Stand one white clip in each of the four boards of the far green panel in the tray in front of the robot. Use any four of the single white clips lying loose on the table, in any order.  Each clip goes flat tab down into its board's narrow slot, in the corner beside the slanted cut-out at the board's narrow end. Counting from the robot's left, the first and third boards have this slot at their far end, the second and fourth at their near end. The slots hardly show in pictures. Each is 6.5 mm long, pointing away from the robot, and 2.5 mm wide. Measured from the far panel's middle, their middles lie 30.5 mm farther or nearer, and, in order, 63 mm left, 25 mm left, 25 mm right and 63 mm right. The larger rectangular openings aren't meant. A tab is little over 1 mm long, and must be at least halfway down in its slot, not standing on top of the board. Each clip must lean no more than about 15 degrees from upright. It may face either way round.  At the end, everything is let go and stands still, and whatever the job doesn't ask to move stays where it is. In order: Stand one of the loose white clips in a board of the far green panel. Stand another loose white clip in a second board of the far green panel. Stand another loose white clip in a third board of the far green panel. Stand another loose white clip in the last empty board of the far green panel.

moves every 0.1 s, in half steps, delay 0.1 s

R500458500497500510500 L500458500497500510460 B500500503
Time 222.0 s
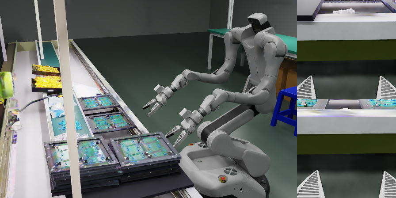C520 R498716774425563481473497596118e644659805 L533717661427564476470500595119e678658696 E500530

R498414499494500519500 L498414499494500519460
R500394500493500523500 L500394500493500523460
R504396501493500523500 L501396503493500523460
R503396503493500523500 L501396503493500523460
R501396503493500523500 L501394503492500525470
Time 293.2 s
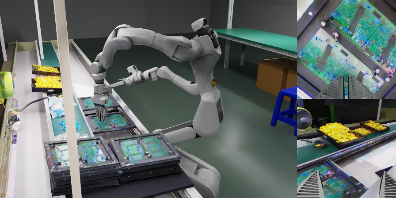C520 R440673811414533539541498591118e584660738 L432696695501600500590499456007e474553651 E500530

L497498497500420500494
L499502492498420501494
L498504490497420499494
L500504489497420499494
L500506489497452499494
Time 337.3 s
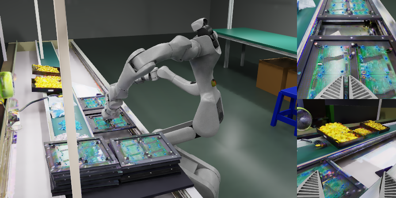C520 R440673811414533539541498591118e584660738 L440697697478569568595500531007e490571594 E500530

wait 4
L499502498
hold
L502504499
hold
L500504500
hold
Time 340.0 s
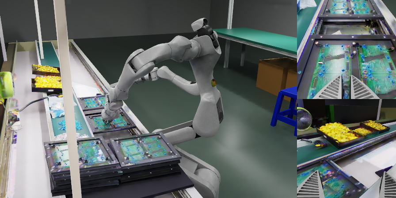C520 R440673811414533539541498591118e584660738 L439699697476569569595500532014e488570596 E500530

L500494500484500493500
L501488502470500488500
L496474506461504489500
L493462509461504489500
L494472507474504495500
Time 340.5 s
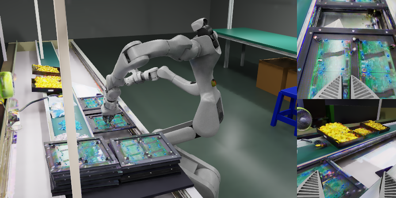C520 R440673811414533539541498591118e584660738 L440695697484585551594498534014e485562602 E500530

L494488502490504502500
L496498500
L496498501
L496498501
L496498501
L497498503
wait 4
L498480490495514498500
L496460478490528497500
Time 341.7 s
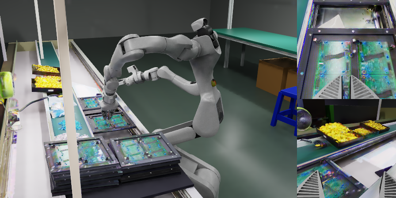C520 R440673812414533539541498591118e584660738 L439693697487587547596499528014e483555608 E500530

L485468450487532499500
L482486432487532499500
L488496453493518498500
L487496456493516498500
L489500440491524499500
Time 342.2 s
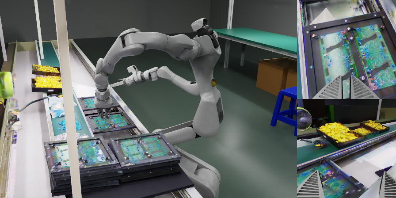C520 R440673812414533539541498591118e584660738 L437689685498591540600500505014e484550609 E500530

L485500446492520501500e504512483
L488498447494520500500e505516481
L493504432490522497500
L493504443492518497500
L490500446492520501500
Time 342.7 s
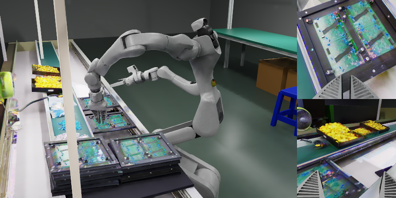C520 R440673812414533539541498591118e584660738 L434689671505594533599500485014e484552607 E500530

L489502433490526502500e503514486
L490500446492520501500e502518484
L493504445494518500500
L494504431492524501500
L494502442494520500500
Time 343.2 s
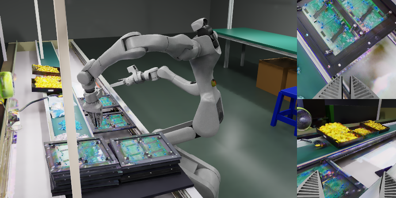C520 R440673812414533539541498591118e584660738 L431689655509597524593501464014e485554606 E500530

L493502443492520501500
L491504433490524502500
L494504442492520501500e502516488
L495502444493520503500e505516485
L497506443494522502500
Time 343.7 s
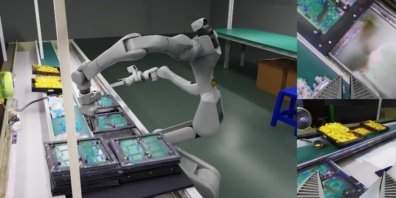C520 R440673812414533539541498591118e584660738 L428689641509598515585500447014e485555605 E500530

L497504448494520502500
L498510458491524504500
L502516467491526506500
L500512483495518504500
L502514493498508501500
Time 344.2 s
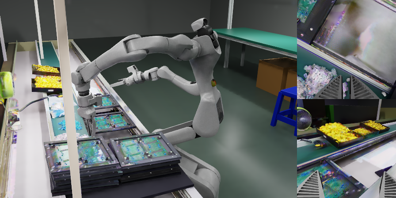C520 R440673812414533539541498591118e584660738 L427691632507599508572500431014e484556604 E500530

L500518496
L503520497
L502512499
L500508500
L497510499e500512494
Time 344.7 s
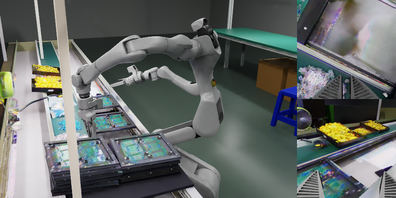C520 R440673812414533539541498591118e584660738 L427694632508599508571500430014e484558605 E500530

L499512498e500514494
L507516491
L505514491
L500510496
L499504496
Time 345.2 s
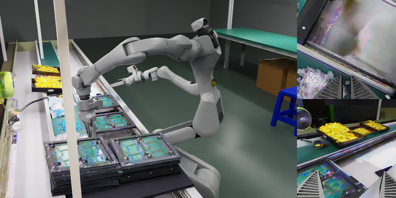C520 R440673812414533539541498591118e584660738 L427696632508599508571500430014e483559605 E500530

hold
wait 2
L499504496
L500508494
L500508496
L501506497
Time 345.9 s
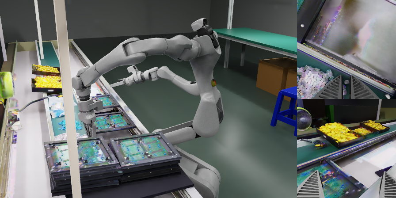C520 R440673812414533539541498591118e584660738 L427697631508599507572500430014e483560605 E500530

hold
L500504500
hold
L501504502
L501504502
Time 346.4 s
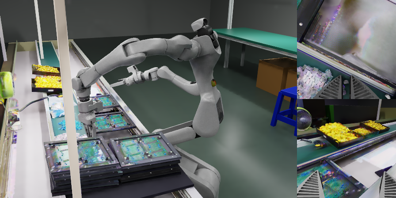C520 R440673812414533539541498591118e584660738 L427698631508599507572500430014e483560605 E500530

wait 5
L503500501
L503498503
L503500503
hold
L501502497
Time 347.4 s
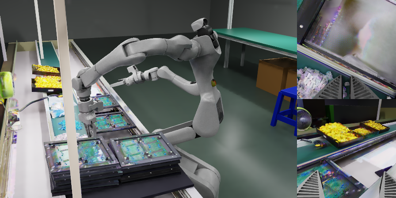C520 R440673812414533539541498591118e584660738 L427698632508599508572500430013e483560605 E500530

L501504497
L501502497
L501502497
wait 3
L499502498
hold
L499500498
L499500498500500500487
L499500498500500500487
L499500498500500500493
L500500500500500500493
L500500500500500500493
L500494500
L500488500
L500476500
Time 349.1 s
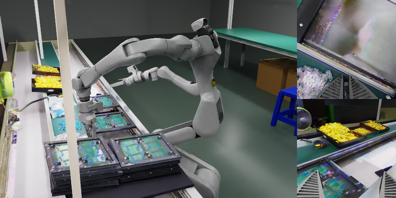C520 R440673812414533539541498591118e584660738 L427697631508599508572500430007e483560605 E500530

L500468500
L496476501
L496488501
hold
hold
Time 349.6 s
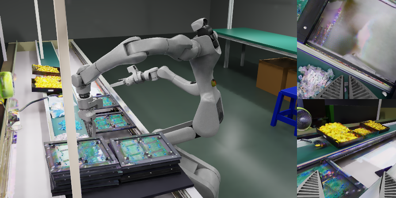C520 R440673812414533539541498591118e584660738 L427694631507599508572500430007e484558604 E500530

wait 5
L500502496500514500493
L503504490498530501493
L501504491498538501493
L500502494500538500493
L501502491501536502493
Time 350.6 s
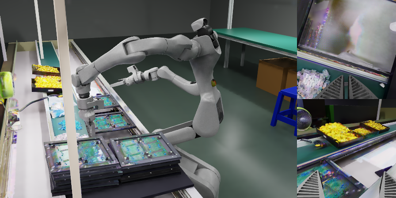C520 R440673812414533539541498591118e584660738 L428694628509600504554499416007e483559606 E500530

L503504492501536502493
L502502495502538499493
L500502494500538500494
L503504490500536500493
L504504494503536501493
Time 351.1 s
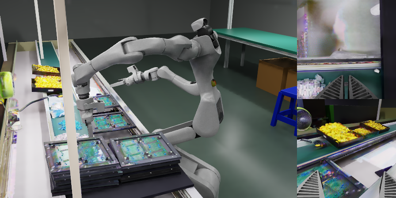C520 R440673812414533539541498591118e584660738 L428694625508600501525499403007e480560609 E500530

L504504494502538499493
L504504494500538500493
L505504491500536500493
L507504495502536499493
L507506497502536499494
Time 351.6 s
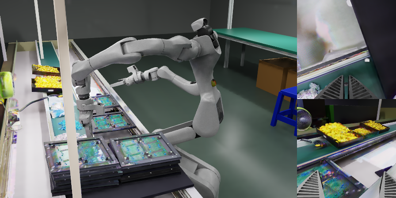C520 R440673812414533539541498591118e584660738 L427695621506600498492499400007e479560611 E500530

L508510499501536497493
L509512501503536497494e493492520
L511512500501536497493e494486522
L495500509502522499494
L493498516503506501494
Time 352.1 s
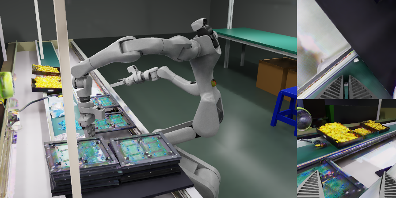C520 R440673812414533539541498591118e584660738 L428697620507600497464499407007e478559613 E500530

L500504504
L501506504
Le494496513
Le494496513
L496496506500502500514
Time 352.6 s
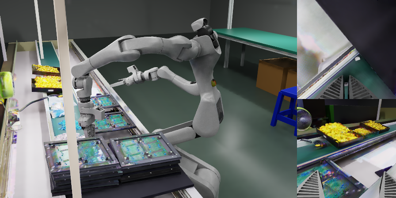C520 R440673812414533539541498591118e584660738 L428698619506600496464499407007e478559615 E500530

L498498507502502499511
L500500504502500499509
hold
hold
hold
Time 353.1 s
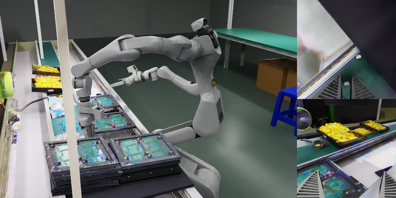C520 R440673812414533539541498591118e584660738 L428698620506600497464500407016e479558614 E500530

L502494499502500506500
L502490499506500515500
L490488506505500513500
L481488512504498505500
L478490509
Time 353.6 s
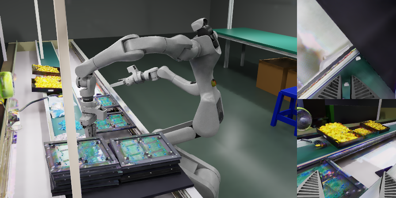C520 R440673811414533539541498591118e584660738 L427696620500600499464499407016e482556608 E500530

L490496506
L497500503500460500500
L500500504500416500500
L496502489498394501500e513506478
L496500484498382501500
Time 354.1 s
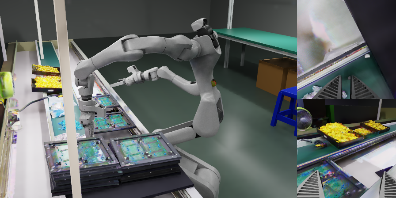C520 R439673811414533539541498591118e584660738 L426696622501600501500501400016e483557607 E500530

L495494487497374499500
L501496487497372499500
L502498489497382499500e535508452
L500498496500388500500e527508464
L503498497500390500500
